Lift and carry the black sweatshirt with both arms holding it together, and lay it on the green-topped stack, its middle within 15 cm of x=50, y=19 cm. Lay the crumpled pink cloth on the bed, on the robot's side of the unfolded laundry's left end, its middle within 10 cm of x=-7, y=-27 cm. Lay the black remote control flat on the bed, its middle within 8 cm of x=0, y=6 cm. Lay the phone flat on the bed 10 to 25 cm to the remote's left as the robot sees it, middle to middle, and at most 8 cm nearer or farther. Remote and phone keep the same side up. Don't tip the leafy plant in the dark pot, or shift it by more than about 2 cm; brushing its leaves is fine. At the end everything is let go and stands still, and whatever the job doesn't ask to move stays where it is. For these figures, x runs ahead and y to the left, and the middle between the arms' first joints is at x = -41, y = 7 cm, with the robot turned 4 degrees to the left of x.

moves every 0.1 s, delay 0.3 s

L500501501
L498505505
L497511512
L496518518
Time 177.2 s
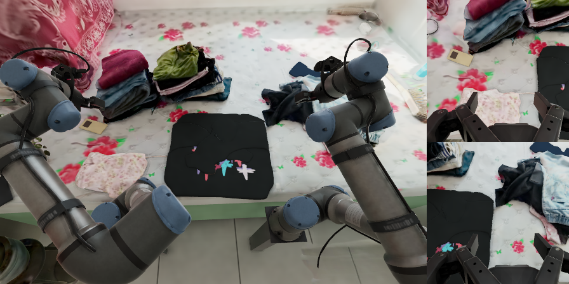C557 R593648393497588548600500506088 L380651388500589545600498503088

L496524524501501500500
L497530528
L500536532501502500500
L504542535
L509547536501502500500
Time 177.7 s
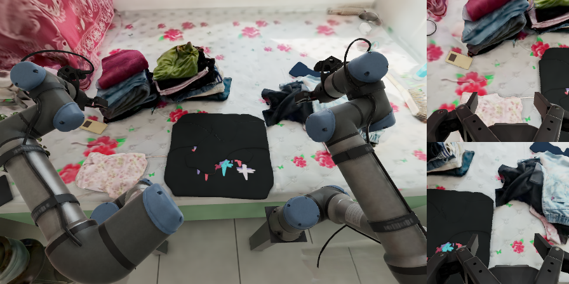C557 R593648393497588548600500506088 L379659396500589546600498502088

L514551536501502500500
L520554534502502500500
L526557532502502500500
L533559528502502500500
L538559523502502499500
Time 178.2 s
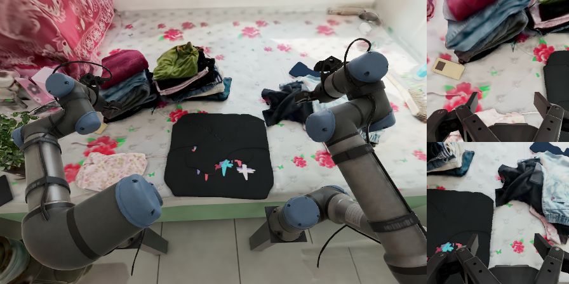C557 R593648393497588548600500506088 L385683414502588548600498499088

L542558516502502499500
L544556510503502499500
L546553504503502499500
L546550498503502498500
L546546493502502498500
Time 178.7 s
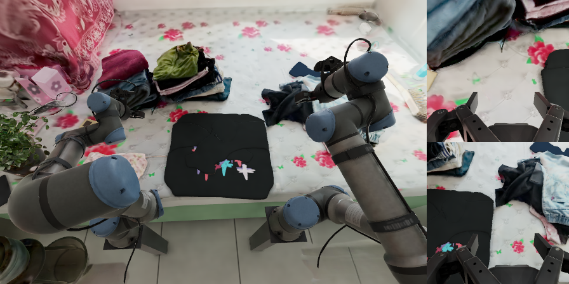C557 R593648393497588548600500506088 L401707421504586551600498496088

L544542489502502498500
L541536486502501499500
L536531483502501498500
L532526483502501498500
L527521484
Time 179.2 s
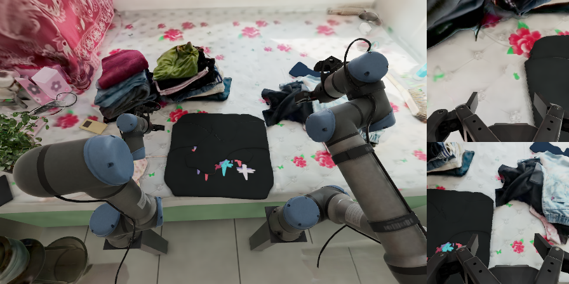C557 R593648393497588548600500506088 L422727418508583555600495493088

L522516486501501499500
L515511489
L509507493
L504503497
hold
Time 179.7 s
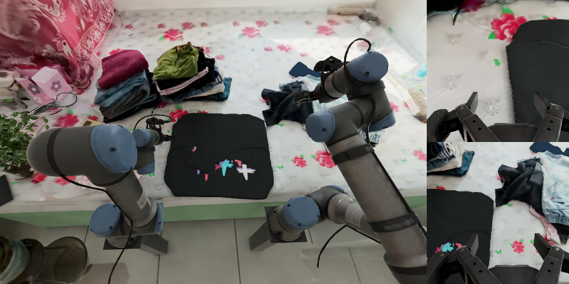C557 R593648393497588548600500506088 L433736410511582556599493491088

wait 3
R499502502
R497507507
R493516515
R489525522501500500500
R485534528501501501500
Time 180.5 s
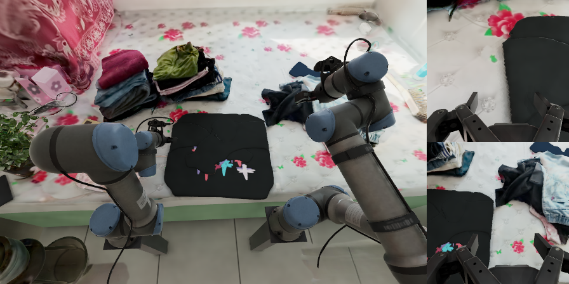C557 R592649395497588548600500506088 L434737410511582556599493491088

R483542531
R482550533501501501500
R482556531502501501500
R482562529
R484566524502501501500
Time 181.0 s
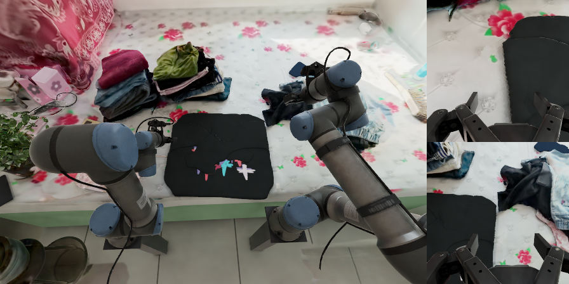C557 R586667408496587550600501505088 L434737410511582556599493491088

R485569519502501501500
R488570512502501502500
R491568505502501502500
R495566499
R497562493502501501500
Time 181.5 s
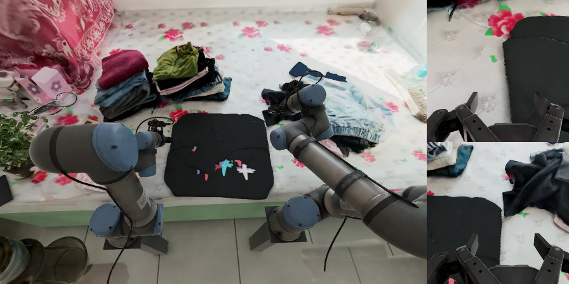C557 R580698418495585553600503504088 L434737410511582556599493491088

R500557488502501501500
R503551483502501502500
R505543481502501502500
R506537480
R506530480501501501500
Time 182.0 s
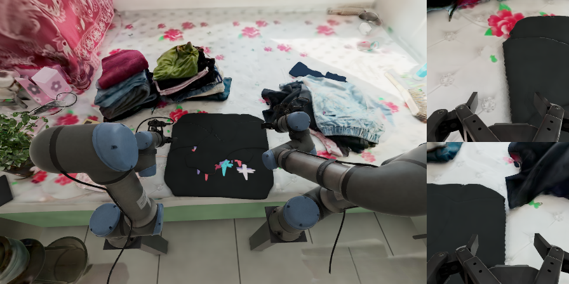C557 R579724413494583556600505502088 L434737410511582556599493491088

R507523482
R506517484501501501500
R505512488
R503507493
R501503497
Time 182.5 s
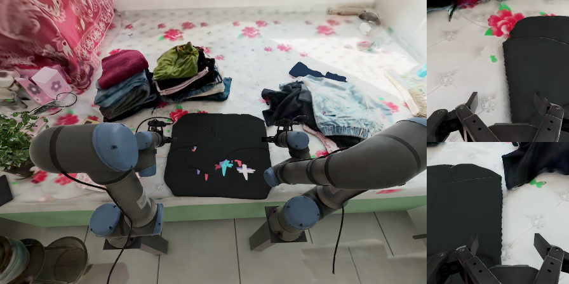C557 R582736405494582557600507501088 L434737410511582556599493491088

hold
hold
hold
hold
R499504500500500500481 L501504500501500500481
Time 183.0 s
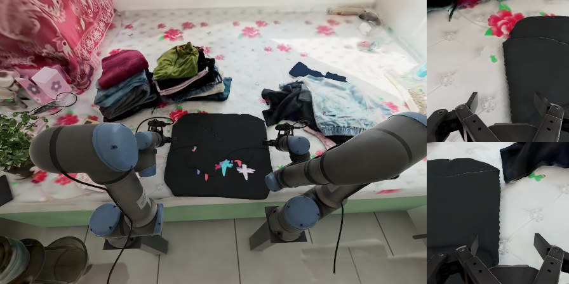C557 R582737403494582557600507501088 L434737410511582556599493491088

R497509500500500500481 L501509500501500500481
R498508500500500500481 L500508500500500500481
R498508500500500500478 L500508500500500500477
R498508500500500500481 L500507500500500500481
R498509500500500500482 L500508500500500500482
R498507500500500500492 L500507500500500500491
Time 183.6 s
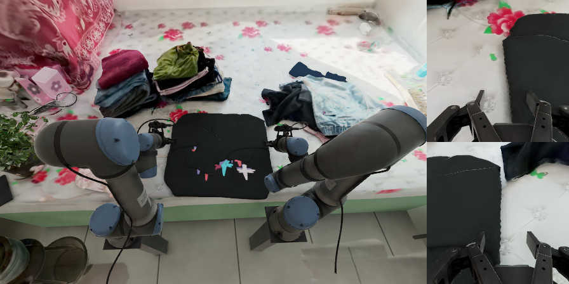C557 R581740404493582557600507501069 L434740409511582556599493491069

R499507500 L500508500
R499506500 L500506500
R500506500 L500505500
R500505500 L500505500
R500506500 L500506500
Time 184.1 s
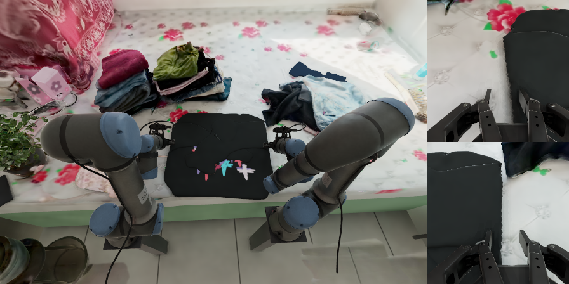C557 R581744404493582557600507501047 L434744409511582557599493491047

R498503500500500500488 L502503500500500500488
R496501499500500500488 L504500499500500500488
R495499499500500500488 L505499499500500500489
R497499499 L503499500
R497499500500500500488 L503498501500500500489
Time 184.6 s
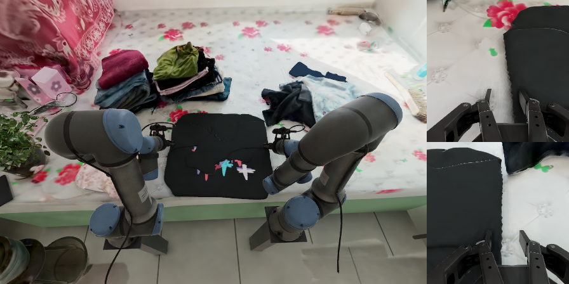C557 R580745403493582557600507501035 L435745409511582557599493491035

R497499500500500500489 L503498501500500500488
R497499499500500500489 L503498501500500500489
R498499500 L502499500
R497499500 L502498501
R498499500 L502498501
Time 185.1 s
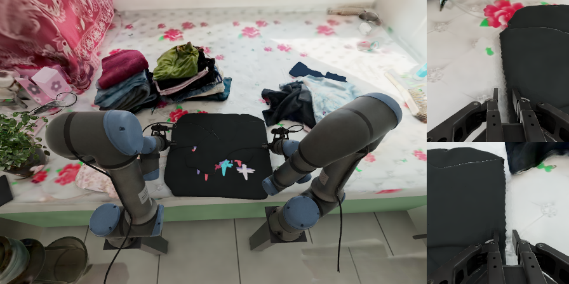C557 R578745403494582557600507501023 L437745409511582556599493491024

R497499500500500500488 L502498501500500499488
R498499500500500500488 L502499500500500499488
R497499500500500500489 L503499501500500500489
R498499500 L502499501
R498500500 L502499501
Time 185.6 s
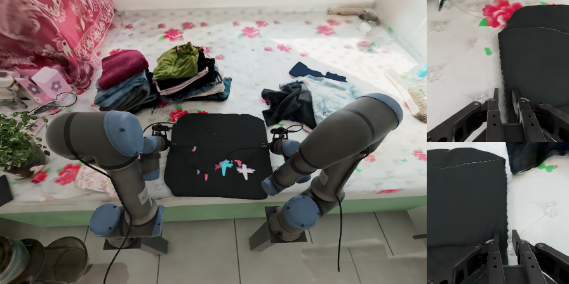C557 R577745403493582557600507501013 L438745409512582556599492491013

R497500500 L502499500
R498500500500500500488 L502499500501500500488
R498500500500500500488 L502499501501500499488
R498499500500500500488 L502499501501500499488
R497499500500500500492 L503500500500500499491
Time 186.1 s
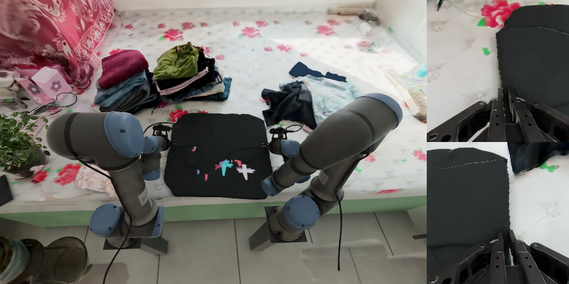C557 R577745403494582557600507501011 L438745409510582557599493491011

R497499500500500501492 L503500500500500500491
R498500500500499501492 L503500500500501500491
R498499500 L503500500
R498500500 L503500500
R497499500 L502500500
